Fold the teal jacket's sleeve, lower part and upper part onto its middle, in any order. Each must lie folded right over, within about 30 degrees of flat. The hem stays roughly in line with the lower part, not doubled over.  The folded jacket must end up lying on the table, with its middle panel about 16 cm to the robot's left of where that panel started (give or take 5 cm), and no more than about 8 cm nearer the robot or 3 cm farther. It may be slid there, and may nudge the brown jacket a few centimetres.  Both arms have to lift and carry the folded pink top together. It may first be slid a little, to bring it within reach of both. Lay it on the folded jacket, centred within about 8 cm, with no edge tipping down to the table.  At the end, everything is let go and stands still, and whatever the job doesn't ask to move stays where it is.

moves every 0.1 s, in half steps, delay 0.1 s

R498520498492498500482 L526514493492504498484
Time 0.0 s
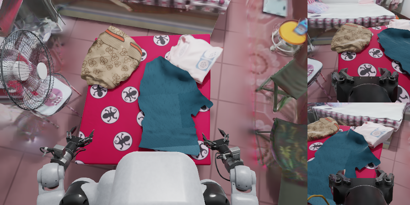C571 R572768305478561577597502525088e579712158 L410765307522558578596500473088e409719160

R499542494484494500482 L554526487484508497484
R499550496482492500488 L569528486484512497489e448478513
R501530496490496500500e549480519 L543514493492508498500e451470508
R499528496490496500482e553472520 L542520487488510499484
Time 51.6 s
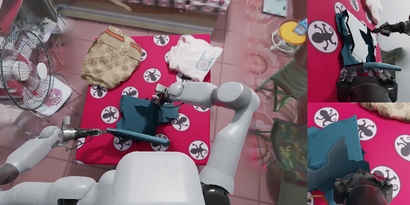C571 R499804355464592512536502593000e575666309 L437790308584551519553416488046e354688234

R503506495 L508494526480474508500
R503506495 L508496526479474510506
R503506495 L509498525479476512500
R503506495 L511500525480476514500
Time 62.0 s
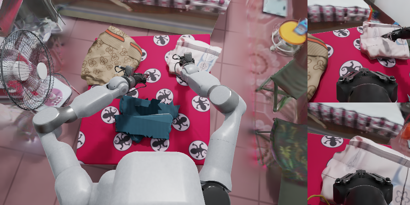C571 R550794429505569572599485507000e573683311 L492784393549567555584479450000e390706295

R478522432492498500500
R476520431492498500500
R483512437494498499500
R479514438494498501500
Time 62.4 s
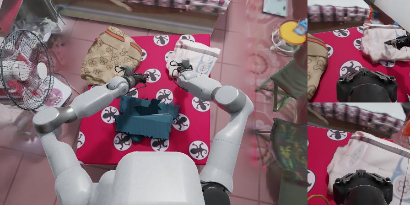C571 R547796418505571570599485508000e577678309 L492784393549567555584479450000e390706295

R482514443494498501500
R485514448494498501500
R486514454494498501500
R491514467
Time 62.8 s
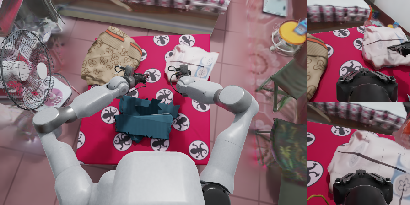C571 R544796410505573569599486508000e580676308 L492784393549567555584479450000e390706295

R492514472
R494514470
R494514470
R494514472
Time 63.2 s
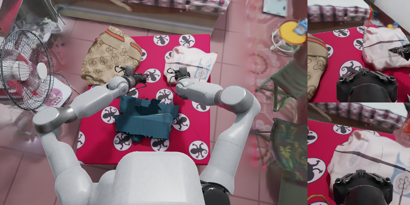C571 R543796407505573569599486508000e580675308 L492784393549567555584479450000e390706295

R495514474494500499500
R495514474494498499500
R496514472
R495514476
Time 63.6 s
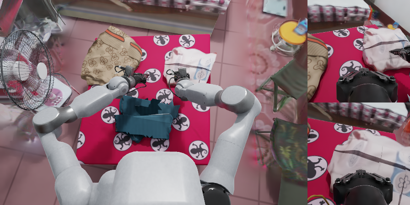C571 R542795405505573568599486509000e581674308 L492784393549567555584479450000e390706295

R498514481
R500514484
R499514485
R499514485
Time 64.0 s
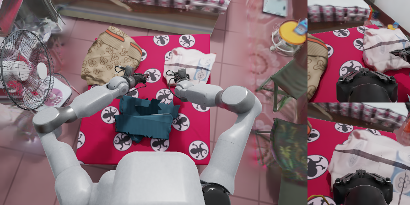C571 R542796404505573568599486509000e581674307 L492784393549567555584479450000e390706295

R499514485
R501514488
R501514488
R499512487
R499512487
R501514488
R501512488
R501512488
R501512488
R501512488
R501512488
R501512488
R500512490
R500512490
R498512473
R495514458
R492514453
R495516456
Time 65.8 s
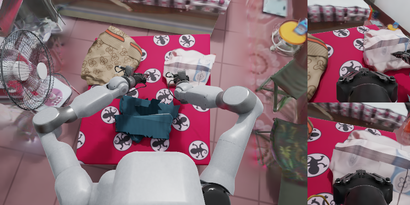C571 R540795400505573568599486509000e582673307 L492784393549567555584479450000e390706295

R496516462
R499514475
R502510480
R502506484
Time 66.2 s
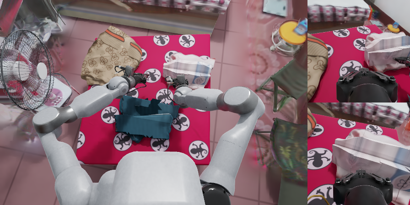C571 R539797394504574567599486510000e583673307 L492784393549567555584479450000e390706295

R502504484
R503502488
R503500488
R502498490
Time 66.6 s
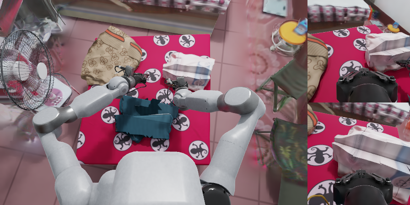C571 R539798391504575566598486510000e584673306 L492784393549567555584479450000e390706295

R503498497
R503496503
R503496505
R503496505
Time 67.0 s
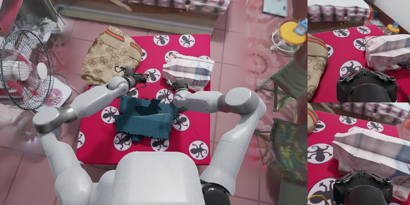C571 R539799390504575566598486510000e584673306 L492784393549567555584479450000e390706295

R503496505
R503496505
R503496505
R501496504
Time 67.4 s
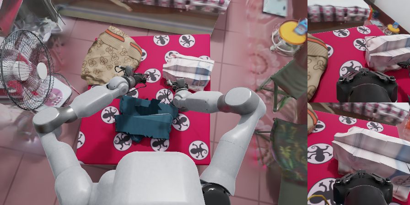C571 R539799390504575566598486510000e584673306 L492784393549567555584479450000e390706295

R500496502
R500498502
hold
hold
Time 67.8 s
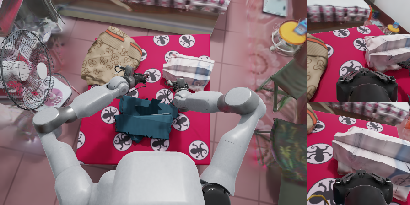C571 R539798390505575566598486510000e584673306 L492784393549567555584479450000e390706295

hold
hold
R511484478505502505500 L515516518507498495500
R523470454508502508500 L529534535516496493500
